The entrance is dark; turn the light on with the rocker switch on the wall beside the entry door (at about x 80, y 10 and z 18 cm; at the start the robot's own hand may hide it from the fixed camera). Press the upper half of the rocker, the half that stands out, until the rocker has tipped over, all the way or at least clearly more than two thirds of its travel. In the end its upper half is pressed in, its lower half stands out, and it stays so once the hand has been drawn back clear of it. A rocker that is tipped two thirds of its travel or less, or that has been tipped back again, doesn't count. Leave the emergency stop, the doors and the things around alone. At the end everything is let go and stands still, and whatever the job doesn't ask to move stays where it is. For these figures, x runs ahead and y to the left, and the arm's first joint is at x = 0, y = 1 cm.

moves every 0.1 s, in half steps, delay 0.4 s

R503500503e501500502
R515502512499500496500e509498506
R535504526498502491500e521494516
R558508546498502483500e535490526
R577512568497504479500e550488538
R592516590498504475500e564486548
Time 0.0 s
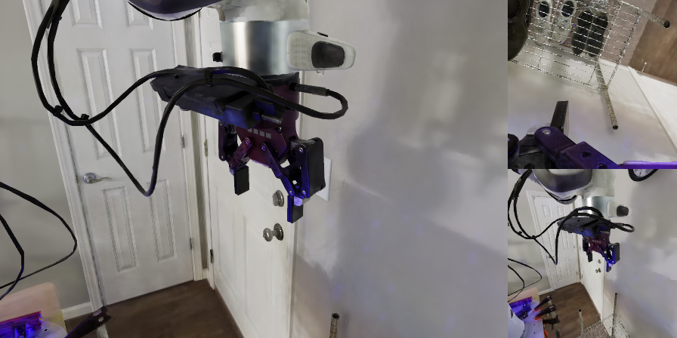C520 R507549343504599511430495571088e391458308

R603518612499504471500e576488557
R610518632502504469500e586490568
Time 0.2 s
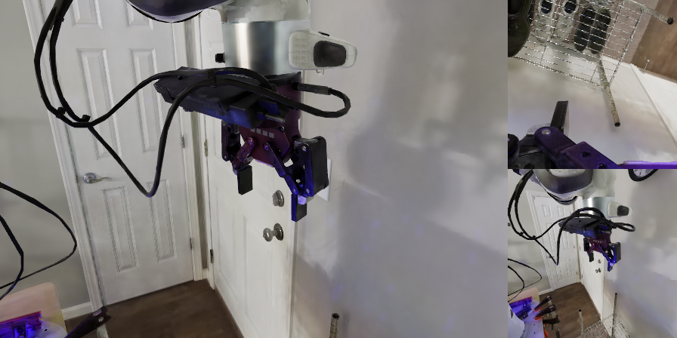C520 R509549344506599511430497571088e392457309

R612518649507502467500e592494576
R609522667511502466500e598500583
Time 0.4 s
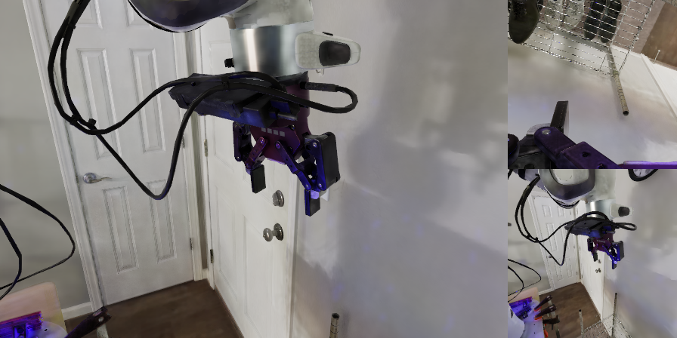C520 R516550350515598510430503571088e395456312

R601526683515500465500e599506588
R585530698521498466500e600514592
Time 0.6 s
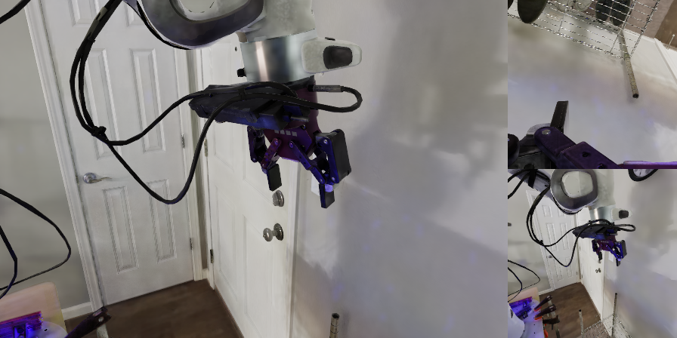C520 R521551357521597510431507572088e399456315

R568532706525496469500e597522596
R551534710530494471500e593528596
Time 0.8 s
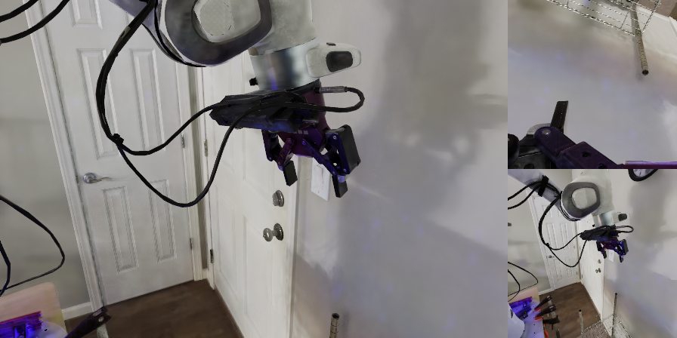C520 R529553368530595512431513572088e404455320

R532534709534494474500e587534595
R516534701537494477500e579540593
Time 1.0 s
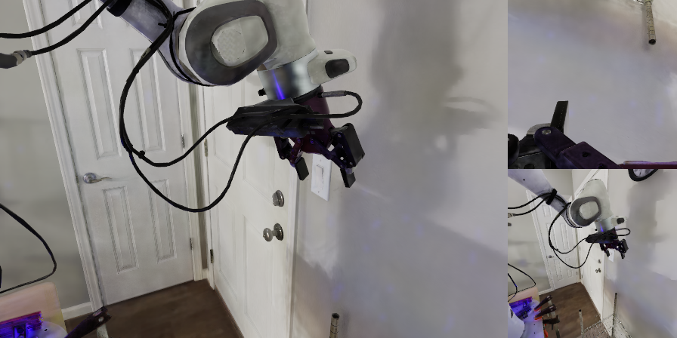C520 R535555381539591516432517572088e411455326

R499532694538494481500e572544589
R486528682539494485500e563546585
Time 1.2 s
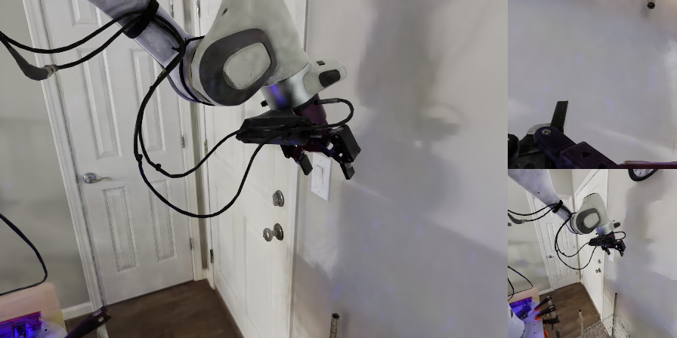C520 R540558401548584524432519571088e419457334

R476526665538494489500e556548577
R471522643536496491500e548546570
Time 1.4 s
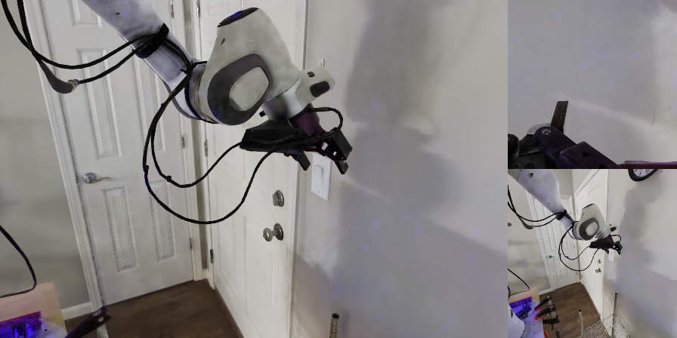C520 R540561412552580530432518571088e423459339

R471516620533498494500e540542562
R474512599528498495500e530538551
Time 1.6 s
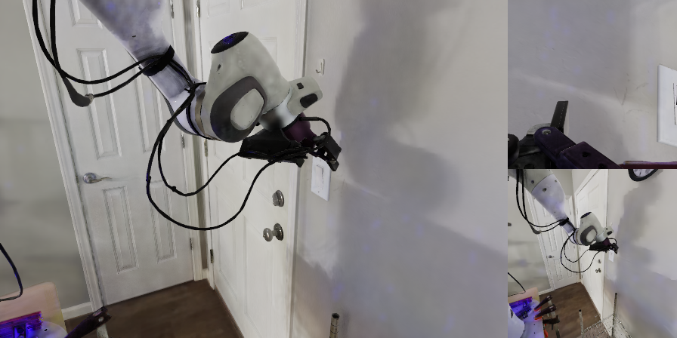C520 R539564427555574539430515570088e428462345

R480504577524500496500e522530541
R490498553519500499500e515522529
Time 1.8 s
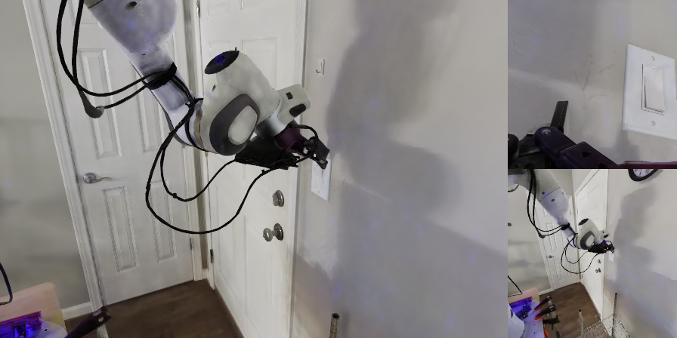C520 R535567442556567549429509570088e433466352

R500494531513502499500e508514517
R506490518509502498500
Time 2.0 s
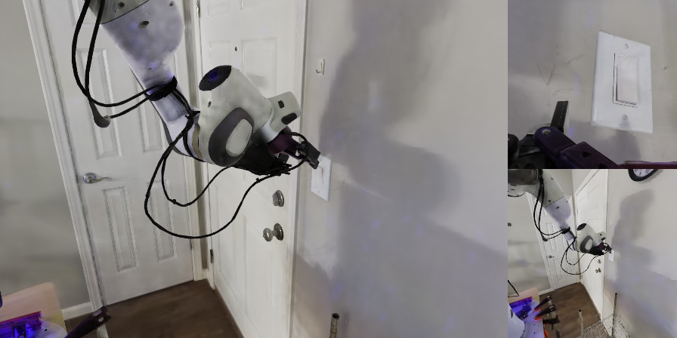C520 R531569450556563554428505569088e436469356

R508488510
R506488508
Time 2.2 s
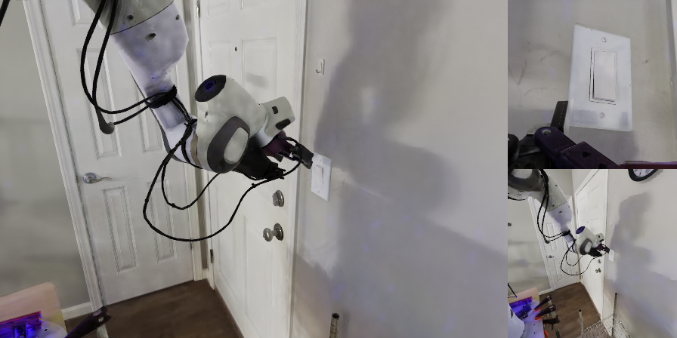C520 R530570453556560557427503569088e437470358

R506490508
R506490508
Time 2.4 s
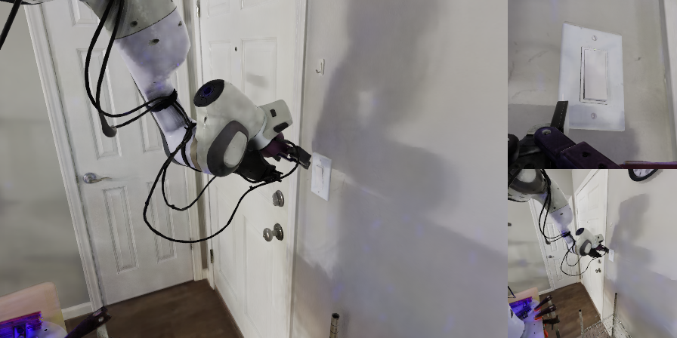C520 R529571455556559558428501569088e438471359

R504492507
R502496507
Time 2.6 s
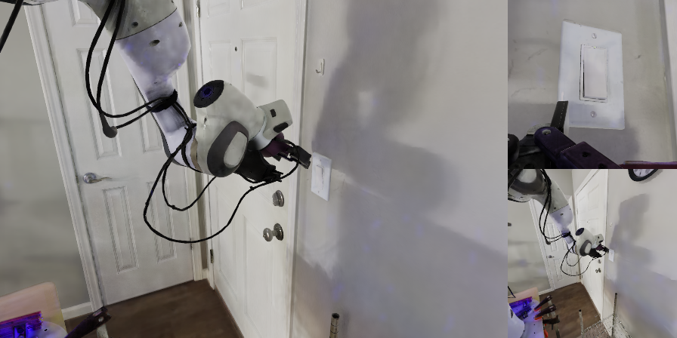C520 R529570455556559558428501569088e438471359

R501498504
hold
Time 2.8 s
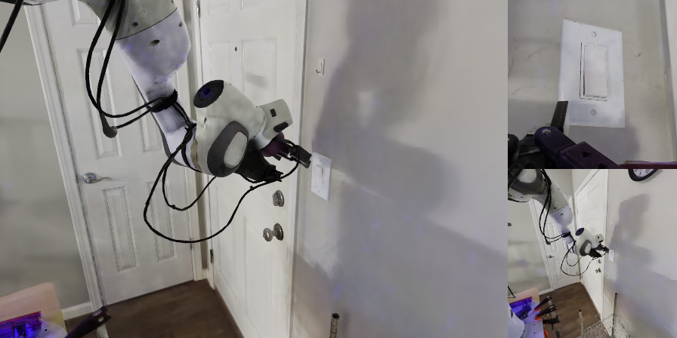C520 R530570455556558559428500569088e438471359

hold
hold
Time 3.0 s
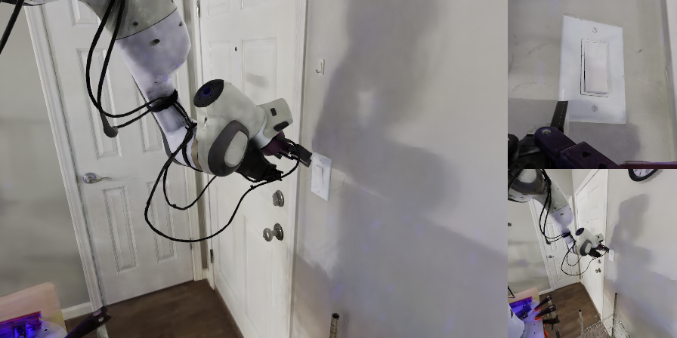C520 R530569456557557559428500569088e438471359

hold
hold
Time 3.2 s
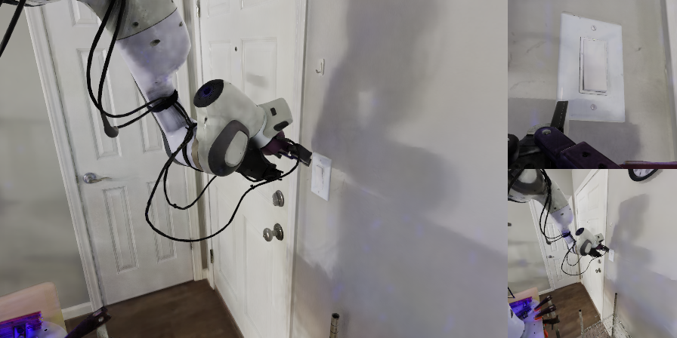C520 R530569456557557559428500569088e438472360

hold
R509512506499500502460
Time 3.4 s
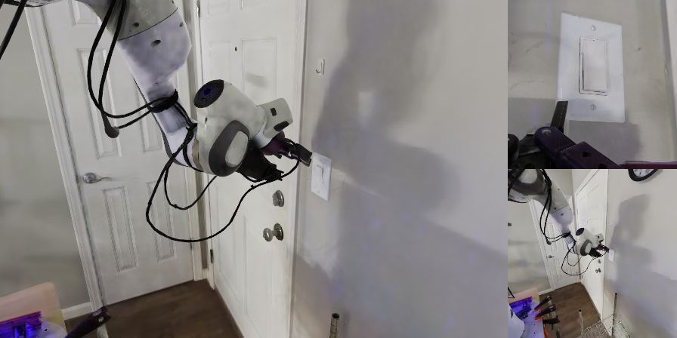C520 R530569456557557559428500569088e438472360

R518524511499500502460
R532538521498500501460
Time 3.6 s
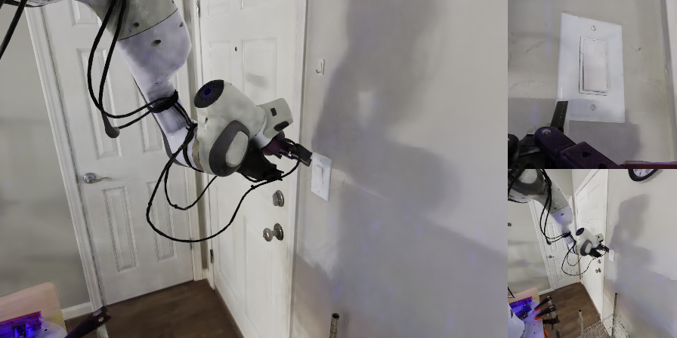C520 R530569456557557559428500569088e438472360

R543550526498500499460
R550552530498500499460
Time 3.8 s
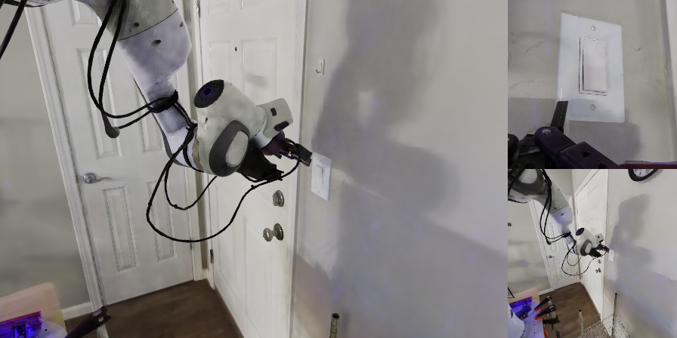C520 R530569456557557559428500569087e438472360

R552552530500500500460
R550542530500500500468
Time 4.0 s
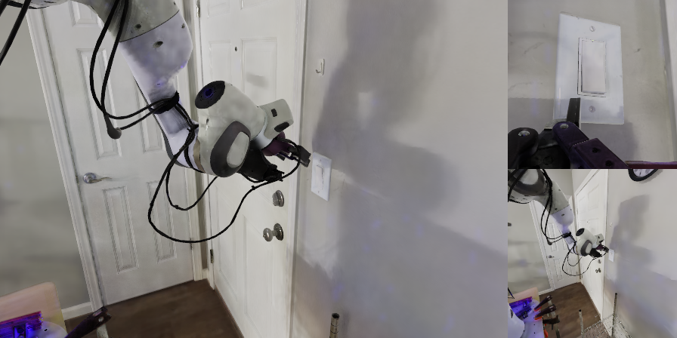C520 R531570457557557559428500569065e439473361

R549532525500500500483
R544520522500500500494
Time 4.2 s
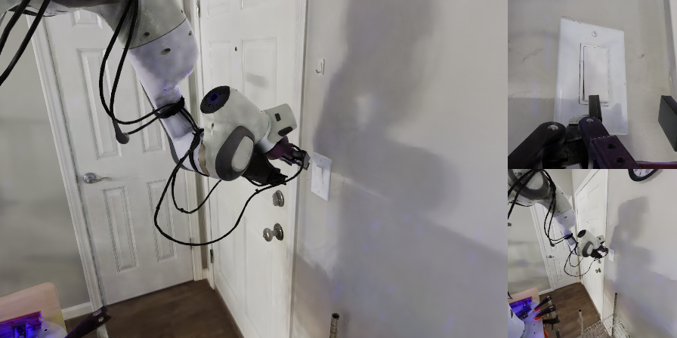C520 R533574459557558559428500569039e441475363

R539512518
R533506515
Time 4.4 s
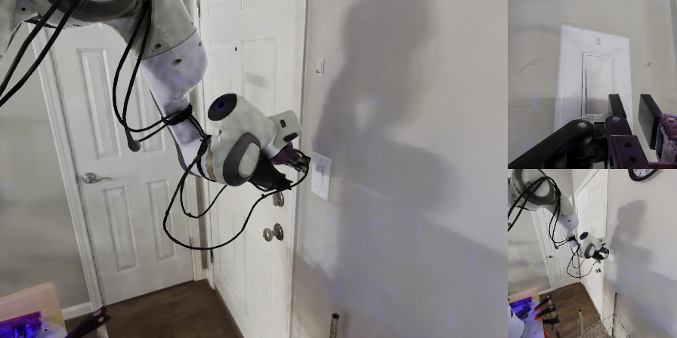C520 R536578461557558559428500569012e444479365

R528502513
R522500510
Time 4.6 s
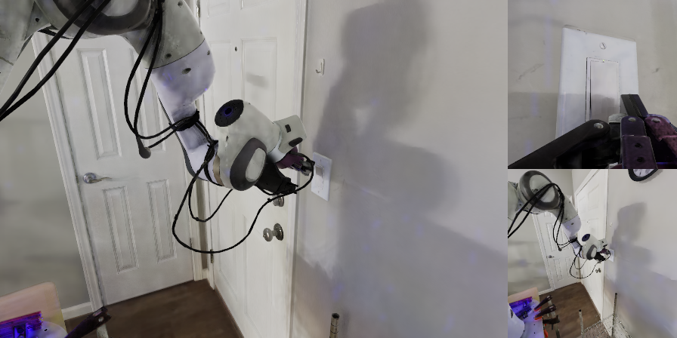C520 R539580463557557559428501569000e446482367

R518502509
R515502506
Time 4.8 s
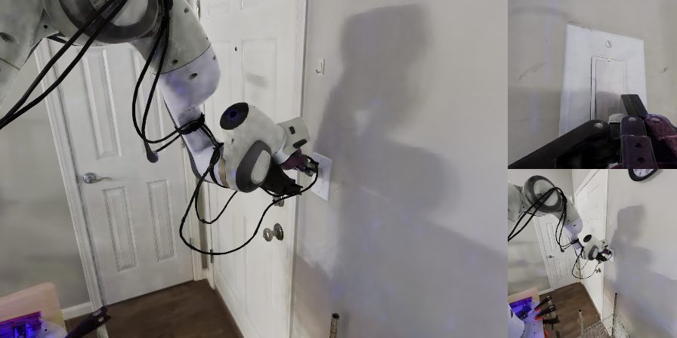C520 R542581464557557559428501569000e448484368

R513504505
R515502506
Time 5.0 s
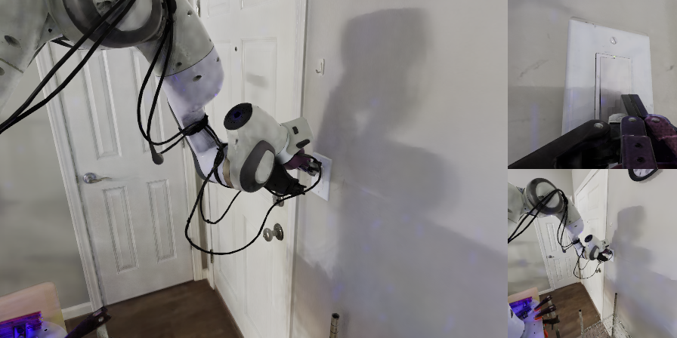C520 R544581465558557559428501569000e449485369

R515502506
R517502506
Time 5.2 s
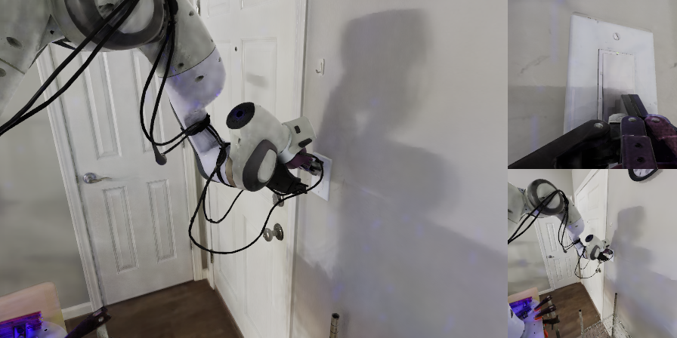C520 R545581466558557559428502569000e449486369

R521500507
R523500508
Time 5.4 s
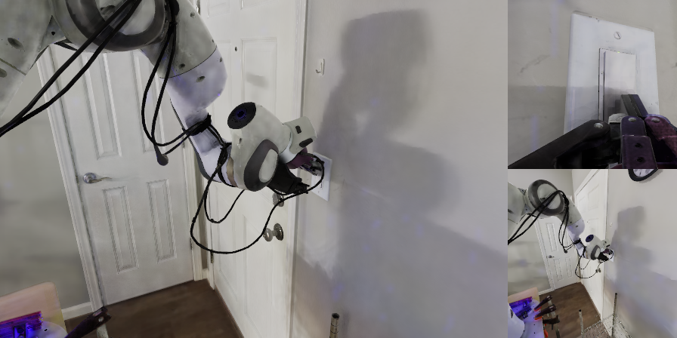C520 R545581466558557559428502569000e450486369

R525500508
R501498496
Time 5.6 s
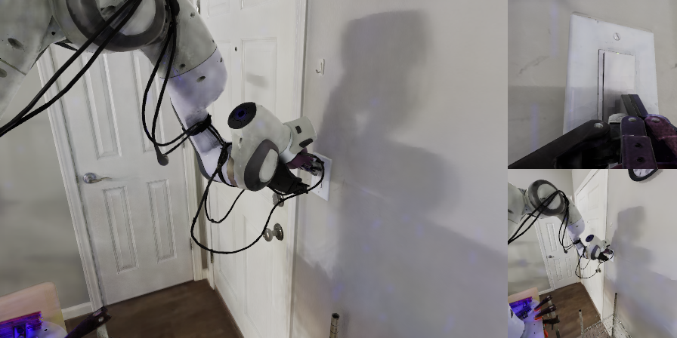C520 R545581466557557559428501569000e450486369

R477498484
R457490468
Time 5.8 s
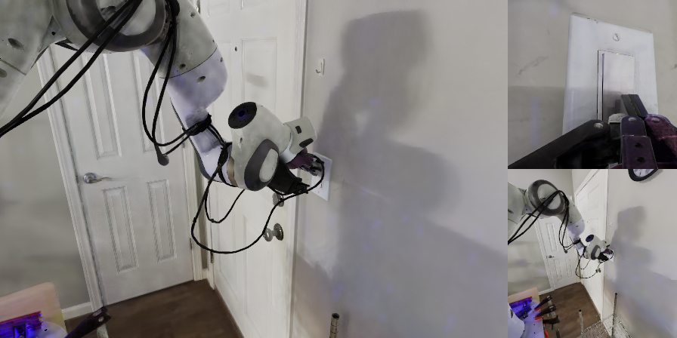C520 R545581466557557559427501569000e450486369

R439484457
R429478448
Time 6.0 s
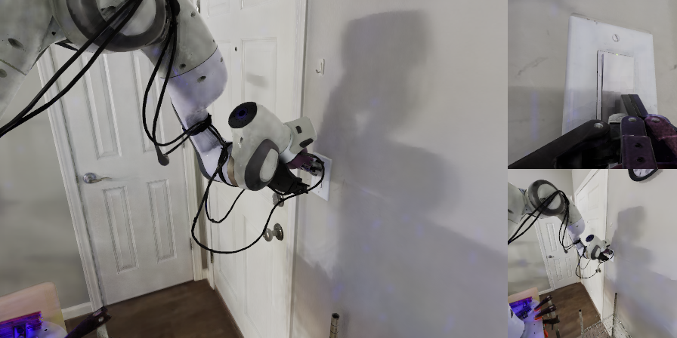C520 R545581466557557559427501569000e450486369

R435474450
R444444452498504506540
R454420455499506504540
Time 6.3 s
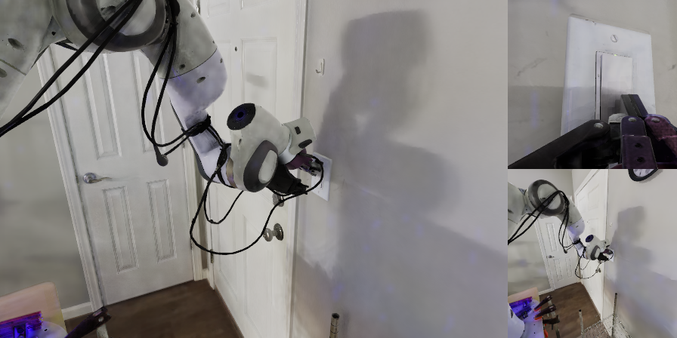C520 R544581465557556560427501568000e450486368

R465430460497506503540
R470454465497504505540
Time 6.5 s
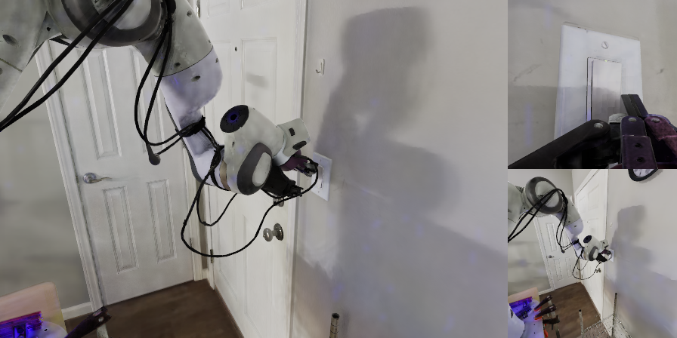C520 R540581464557556561427501568000e448484368

R475480469494504507540
R478498474494504507540
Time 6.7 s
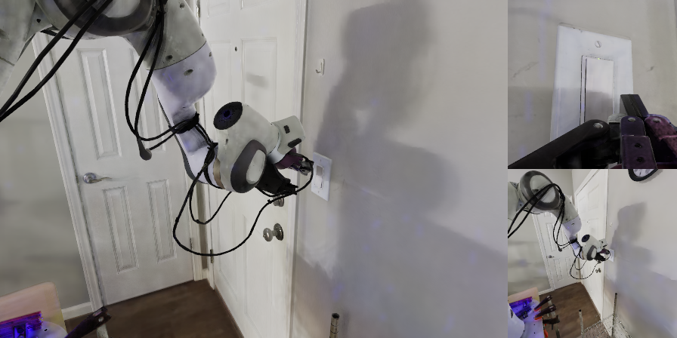C520 R537578462556556561426501568007e446481366

R481502477494504507539
R485502478497504505527
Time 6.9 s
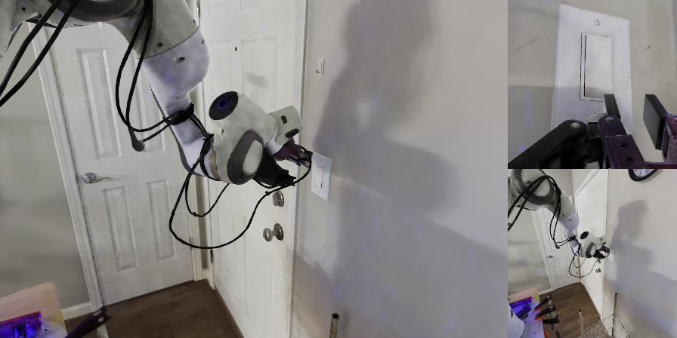C520 R536571461557555561427501568037e443477363

R487496480497504505515
R489494487
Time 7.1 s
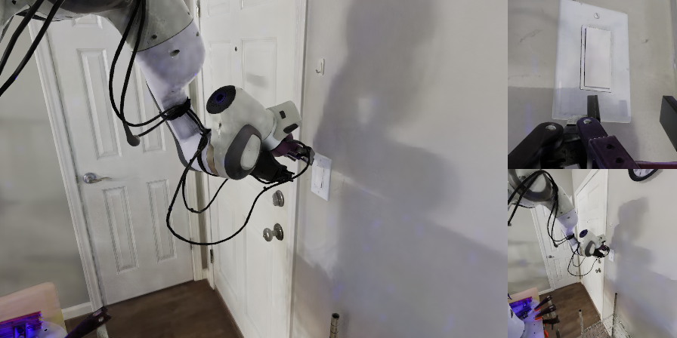C520 R535570461557555561427501568054e442476363

R491494494
R494496498
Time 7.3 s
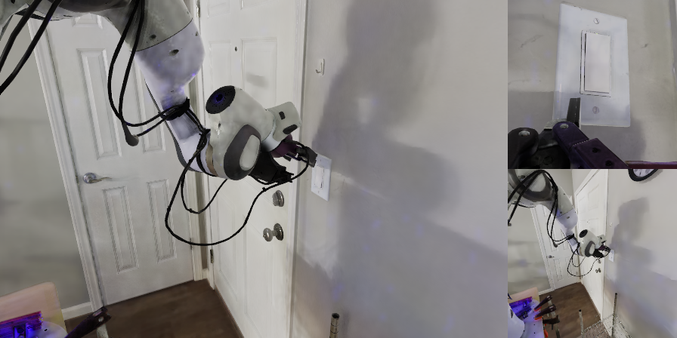C520 R535571459557556560427500568084e442475362

hold
R503504503
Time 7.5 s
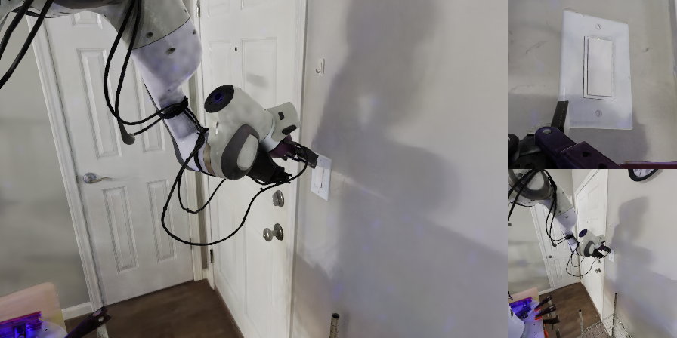C520 R534571458557558559428500569087e441474361

R505504503
R505502503
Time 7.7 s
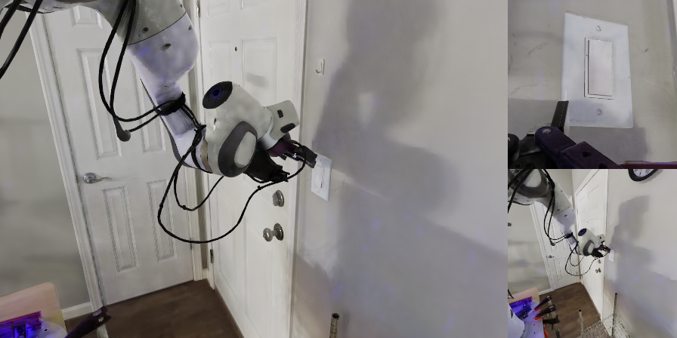C520 R533570457556558559428499570087e440473361

R505502503
R505502505
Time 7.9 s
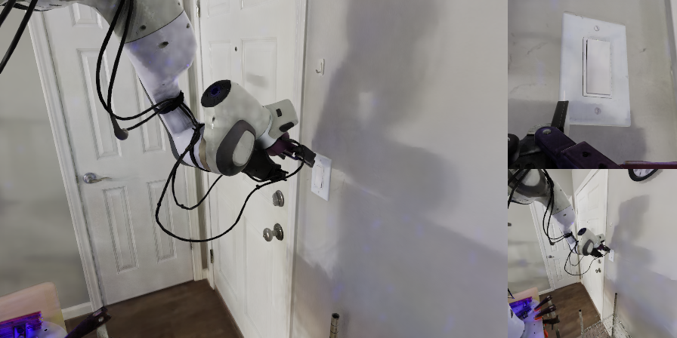C520 R533570457556558559428499570087e439473360

R505502505
R505502505
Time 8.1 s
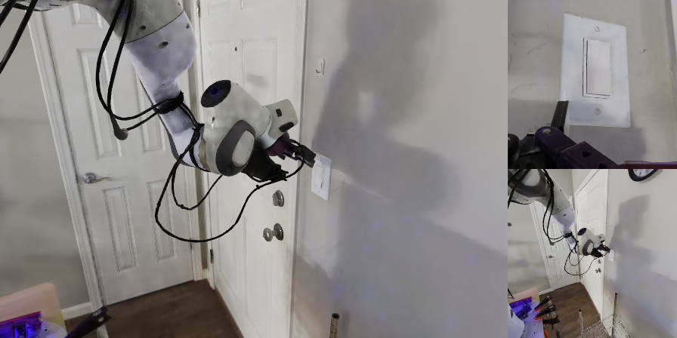C520 R533570457556558559428500569087e439473360

R505502505
R505502505
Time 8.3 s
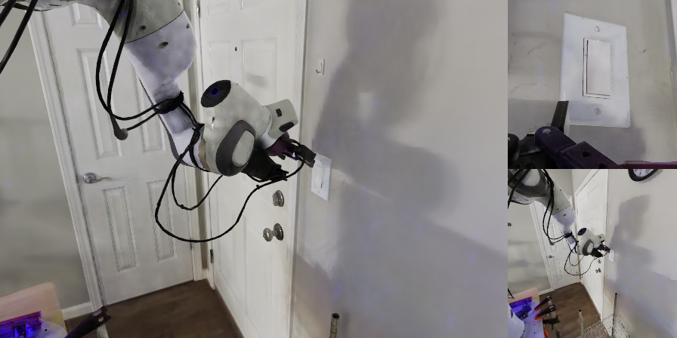C520 R533570457556558559428500569087e439473360

R505502505
R505502505
R505500503
R505500503
R503500503
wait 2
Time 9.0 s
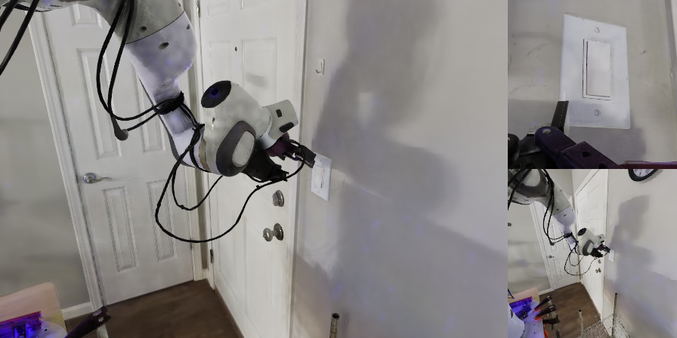C520 R533571457556558559428500569087e440473361

hold
hold
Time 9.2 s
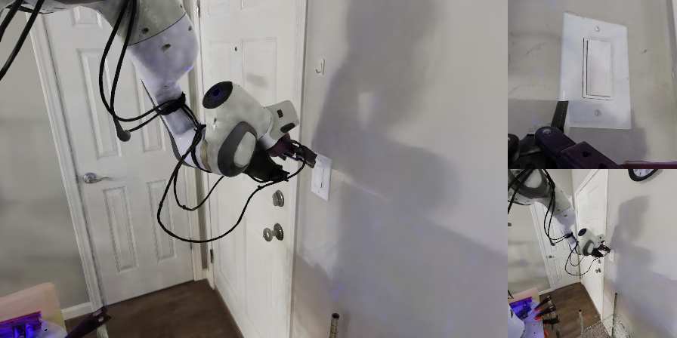C520 R533571458556558559428500569087e440474361

done
